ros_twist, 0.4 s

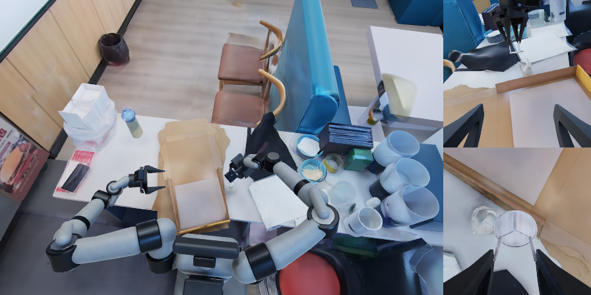R 384 -72 161, 0 42 -91, 64 70 32, 37. L 292 230 229, 24 -95 -21, -96 -19 -23, 64. Camera -101 -42 1186, 51 3 -86, 9 -100 1

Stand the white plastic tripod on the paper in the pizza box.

right_twist: {linear: {x: 0.022, y: 0.000, z: 0.029}, angular: {x: 0.68, y: 0.01, z: -0.01}}
right_gripper: {position: 0.032}
left_twist: {linear: {x: 0.067, y: -0.119, z: -0.003}, angular: {x: -0.01, y: -0.54, z: -0.19}}
left_gripper: {position: 0.065}
